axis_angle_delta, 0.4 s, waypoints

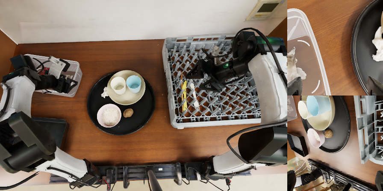R 327 -180 264, 5 65 -75, -19 -73 -65, 91. L 415 365 147, 47 -33 -82, -50 -86 6, 73. Camera 69 27 794, 37 -1 -93, -4 -100 0

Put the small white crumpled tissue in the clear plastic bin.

right position: 0.0 0.0 0.0; rotation: 0.55 0.80 -0.25 0.1; gripper: 9.2
left position: -1.3 -5.7 -0.4; rotation: -0.05 -0.17 -0.98 25.2; gripper: 7.3
